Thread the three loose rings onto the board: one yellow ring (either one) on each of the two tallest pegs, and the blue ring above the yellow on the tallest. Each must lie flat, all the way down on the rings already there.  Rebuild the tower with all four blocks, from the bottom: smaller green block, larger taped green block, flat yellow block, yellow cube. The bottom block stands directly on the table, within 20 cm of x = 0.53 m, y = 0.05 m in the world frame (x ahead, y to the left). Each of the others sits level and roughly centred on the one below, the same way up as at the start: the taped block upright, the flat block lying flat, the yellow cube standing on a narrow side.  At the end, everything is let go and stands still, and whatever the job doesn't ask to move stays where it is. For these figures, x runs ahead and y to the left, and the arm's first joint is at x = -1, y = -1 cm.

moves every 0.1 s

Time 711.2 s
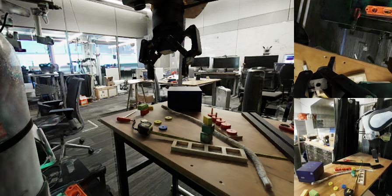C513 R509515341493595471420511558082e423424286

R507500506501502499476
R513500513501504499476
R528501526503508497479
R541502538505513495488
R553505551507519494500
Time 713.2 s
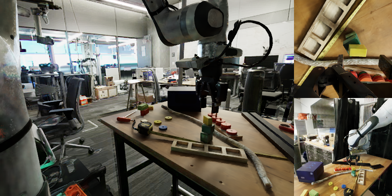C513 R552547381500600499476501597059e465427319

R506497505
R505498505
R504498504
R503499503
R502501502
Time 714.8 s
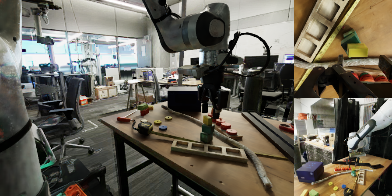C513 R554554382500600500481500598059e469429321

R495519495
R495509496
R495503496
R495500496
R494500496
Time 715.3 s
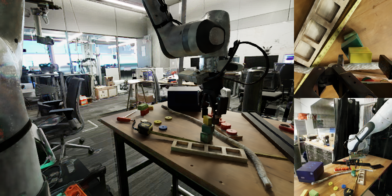C513 R554557382499600500481500598059e471430322

R494500496500501499460
R494500496500501499460
R494499495500500499460
R494497496500500500460
R495495497500500500463
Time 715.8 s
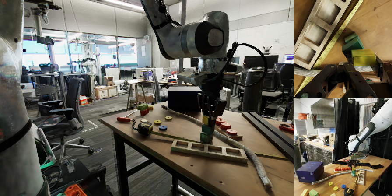C513 R553558381500600500482500598031e470429322

R496495497500500500470
R498485498499500500470
R498475499499500500470
R486474510499498500490
R473476520499497501490
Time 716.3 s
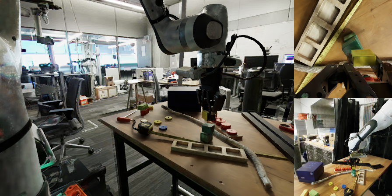C513 R551552382501600501481499598031e467428320

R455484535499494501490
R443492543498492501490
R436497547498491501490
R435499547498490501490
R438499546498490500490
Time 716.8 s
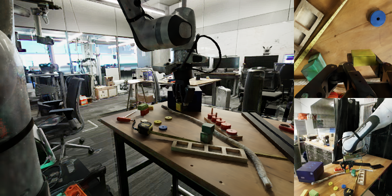C513 R530550400500600502471498596031e460426321

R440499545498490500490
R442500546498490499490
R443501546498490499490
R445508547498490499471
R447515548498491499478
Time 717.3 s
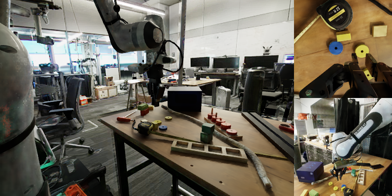C513 R507550416499600502461498592017e456426324

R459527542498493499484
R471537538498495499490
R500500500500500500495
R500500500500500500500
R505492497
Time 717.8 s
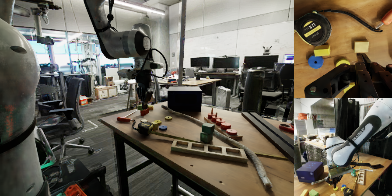C513 R495555424500600502457498590001e456427329

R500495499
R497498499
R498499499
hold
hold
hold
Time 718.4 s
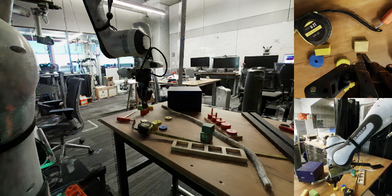C513 R495554424500600502456498590001e456427328

R504499493499498500540
R509499486499498500540
R518503472499495500540
R527505460498493500540
R529513457498492500534
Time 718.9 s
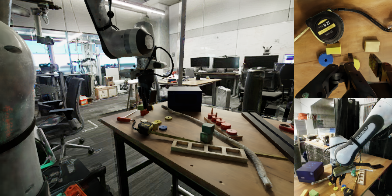C513 R499555417500600500453500588033e456426326

R527520460499492500526
R518522474500493500517
R510522485501495500509
R505515495501496500500
R504511501
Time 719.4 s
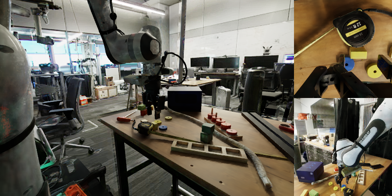C513 R504560408500600499449501586055e456426324

R505507503
R506506504
R506506504
R506506504
R505506503
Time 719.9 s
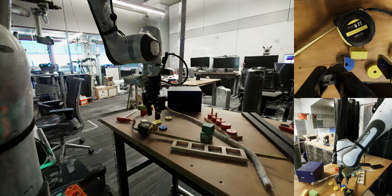C513 R505561408500600499448501585055e457426325

R504505503
R502503503
R501500503
R501499503
R500498503
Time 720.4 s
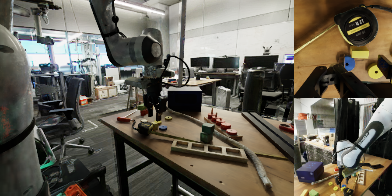C513 R505562408500600500447500585055e458427326

R500498502
hold
hold
hold
R499500498
R499500498
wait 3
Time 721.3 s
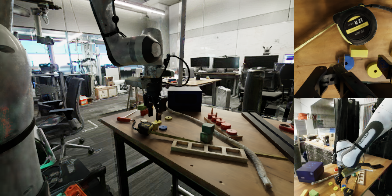C513 R505562408500600500447500585055e458427326

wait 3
R500508502
R500517503
R500524504
R501528505
R502524505
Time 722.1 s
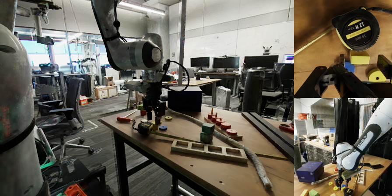C513 R504567408498600499447500585055e460428328

R503517504
R504510504
R504504504
R504502503
R503501503
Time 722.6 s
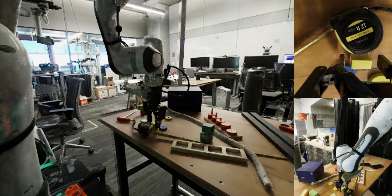C513 R504571408498600498447500585055e462429330

R503501502501501498460
R502502501501501498460
R501502500501501499460
R500501499501501499460
R499501498500501500467
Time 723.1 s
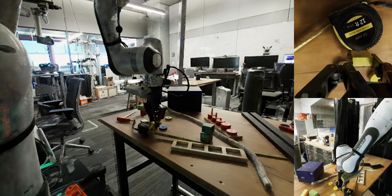C513 R505571409500600500447500585031e462429330

R498501497500500500470
R498488497500500500470
R498475497500500500470
R498459497
R497444496
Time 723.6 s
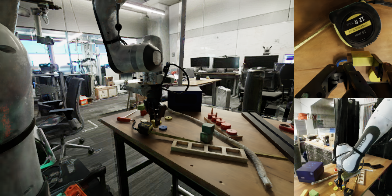C513 R506567409501600500448500585031e461428329

R490448507
R482457520500501502490
R471475536500503502490
R464489548499505503490
R466502548499505503490
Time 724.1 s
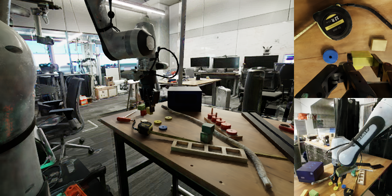C513 R499556418502600501450500587031e456426326

R473512544498504503490
R485517531498502503490
R494518520498501502490
R500512512
R501504509
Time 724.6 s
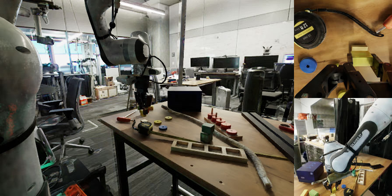C513 R493561426500600500452500588031e459430334

R501499508
R501496507
R501495507
R501496506
R500497505
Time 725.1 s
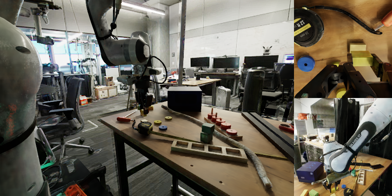C513 R494561428501600500452500588031e459430334

R499498503
hold
hold
R500500498
R501500498
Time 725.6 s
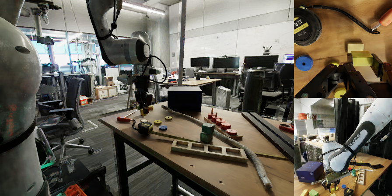C513 R494561428500600500452500588031e459431335

hold
hold
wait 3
R500508501
R501515502
R501517502
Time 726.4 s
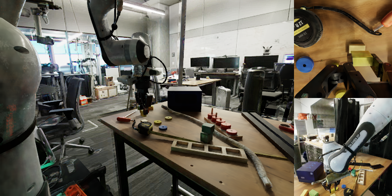C513 R494562428500600499452501588031e460431335

R502517503
R502511503
R503507503
R503503503
R503501503
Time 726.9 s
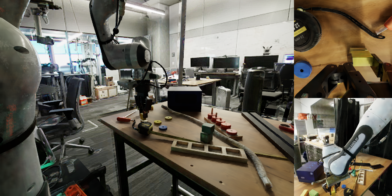C513 R493566428499600498452501588031e461432337

R503501503
R503502502
R502502501
R502503499
R501503498
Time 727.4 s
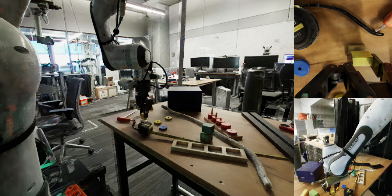C513 R494566429500600500452500588031e462432337

R500502497
R499502497
R499502497
R499503497
R499503498
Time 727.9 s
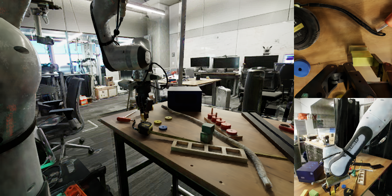C513 R494567428500600500452500588031e462433338

R499504498
R498504499
R498503499500500500531
R498502499500500500531
R499500499500500500531
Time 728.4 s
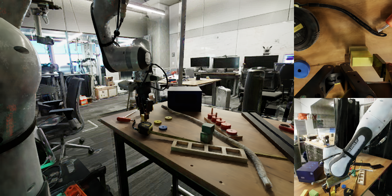C513 R494568428500600500452500588043e462433338

R499499499500500500523
R499492499500500500514
R498484499500500500506
R498475499
R498467498
